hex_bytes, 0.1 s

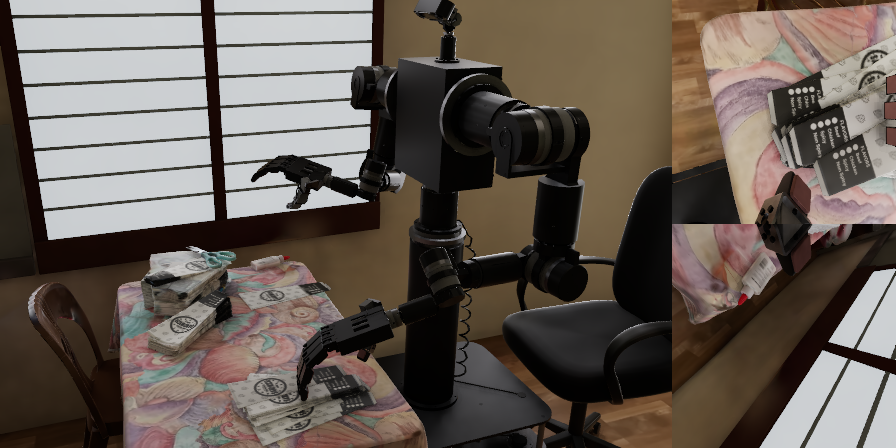R -179 718 2223, -87 38 -32, -35 0 94, 117, tips -37 84 167, 68 210 227, 65 238 202, 65 258 170. L 42 893 1406, -44 55 71, 51 -49 70, 117, tips -32 -92 163, 53 -217 211, 48 -243 186, 46 -261 153. Camera 957, 0 34 94, 100 0 0

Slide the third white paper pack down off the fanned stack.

80080080080080080000080080080080080080080080080080080080082D8108468008008000AD800800800800800800800800800800800800
